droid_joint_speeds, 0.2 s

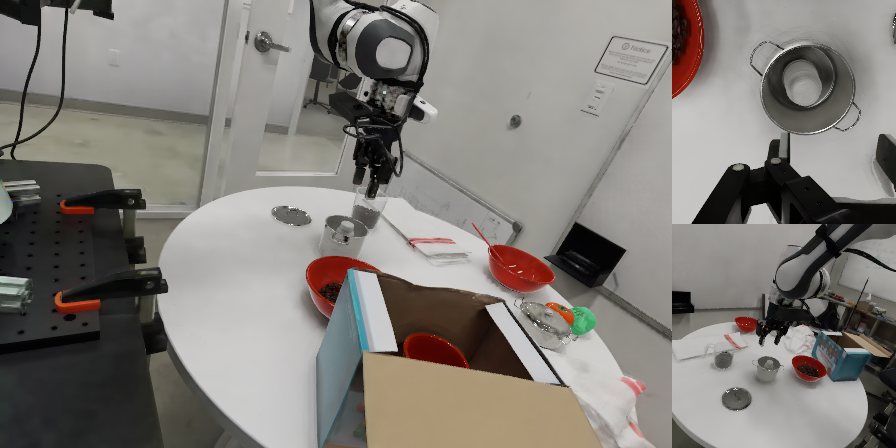R joints 13 38 -5 -108 5 148 15, 632 98 151, 3 2 -100, 16 99 2, 65. Camera 126 -512 429, 55 72 -43, 84 -48 26

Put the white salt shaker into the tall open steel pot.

[0.00, -0.07, 0.01, -0.01, -0.03, -0.05, 0.02, 0.00]
